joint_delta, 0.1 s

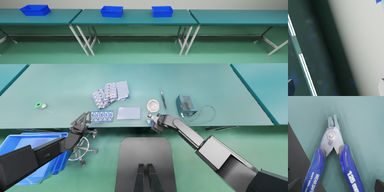R joints -1 19 41 -84 -8 24 52, 366 -67 29, 15 30 -94, 89 -46 0, 78. L joints -2 -51 -54 56 -105 72 -62, 383 369 199, 89 -35 28, 39 31 -87, 89. Torso joints 0. Base. Camera 220 26 702, 50 -1 -87, 0 -100 1

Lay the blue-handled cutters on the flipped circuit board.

R499496503515505500489501 L500500500500500500500501 B500500500
